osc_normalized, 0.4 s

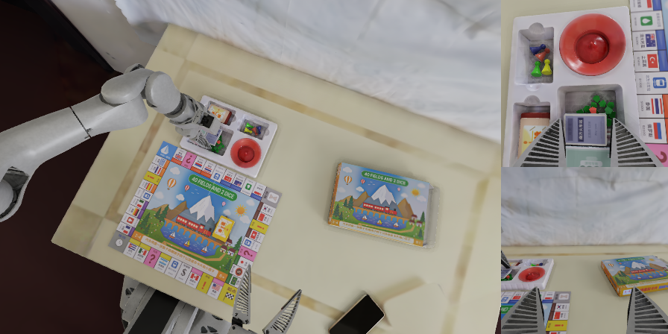R 345 -265 208, 94 -2 -34, -2 -100 1, 119. L 651 65 38, 9 -24 -97, -100 1 -10, 65. Camera 453 -159 878, 18 8 -98, 40 -91 0

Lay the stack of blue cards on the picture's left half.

[0.000, 0.000, 0.000, 0.000, 0.000, 0.000, -0.99, 0.003, -0.002, -0.033, 0.000, 0.000, 0.000, -0.07]
